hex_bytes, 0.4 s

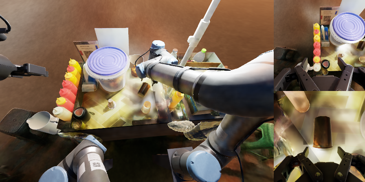R 104 689 480, -10 98 -19, -87 0 49, 88. L -381 340 265, -2 87 49, 100 -2 7, 88. Camera 752, 3 86 51, 100 -3 0

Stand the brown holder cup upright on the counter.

7E780788F800800800006800800800800800800000
